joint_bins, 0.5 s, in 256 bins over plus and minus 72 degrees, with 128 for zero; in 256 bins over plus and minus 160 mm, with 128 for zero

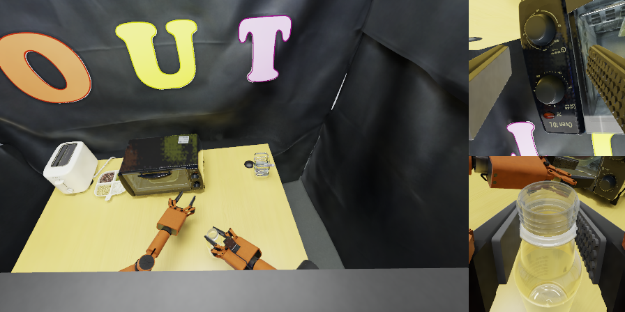R joints 95 -83 -131 -92 26 28 -20, 323 75 191, 59 69 -42, 76 -65 0, 33. L joints -84 -73 145 -76 95 39 73, 527 205 108, 92 -22 -31, 29 94 17, 54. Torso joints 42. Base. Camera 56 0 919, 66 -1 -75, -1 -100 0

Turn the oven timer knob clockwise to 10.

127 122 125 138 123 120 127 105 129 127 125 127 129 126 129 196 128 128 128 128
